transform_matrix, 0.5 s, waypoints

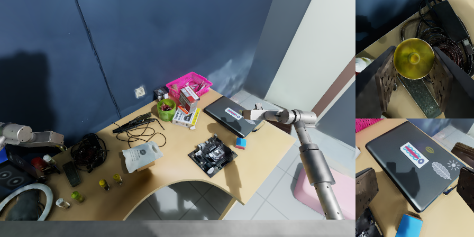R 727 -397 216, 73 0 -68, 0 -100 0, 78. L 565 591 174, 44 3 -90, 9 -100 1, 28. Base. Camera 83 -1 862, 69 0 -73, 0 -100 0
right matrix: 0.679 0.004 0.734 0.727 0.004 -1.000 0.002 -0.397 0.734 0.002 -0.679 0.216; gripper: 0.078
left matrix: 0.894 0.088 0.440 0.565 0.081 -0.996 0.033 0.591 0.442 0.006 -0.897 0.174; gripper: 0.028
base: 0.000 0.000 0.000

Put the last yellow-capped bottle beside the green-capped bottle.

right matrix: 0.679 0.004 0.734 0.727 0.004 -1.000 0.002 -0.397 0.734 0.001 -0.679 0.216
left matrix: 0.899 -0.047 0.435 0.529 -0.042 -0.999 -0.021 0.561 0.436 0.001 -0.900 0.204; gripper: 0.018
base: 0.000 0.000 0.001
